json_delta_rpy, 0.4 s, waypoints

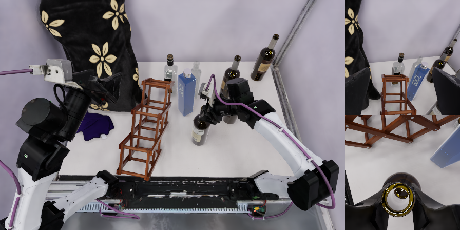R 253 -81 239, 27 80 -54, 95 -33 -1, 28. L 213 214 538, 94 -30 16, -33 -93 19, 84. Camera -160 12 968, 49 3 -87, 1 -100 -3

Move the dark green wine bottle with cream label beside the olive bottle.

{"right": {"position": {"x": -6.0, "y": -27.5, "z": 73.6}, "rotation": {"roll": 2.1, "pitch": -3.1, "yaw": 1.4}, "grip": 0.00}, "left": {"position": {"x": -0.1, "y": -0.1, "z": 0.3}}}
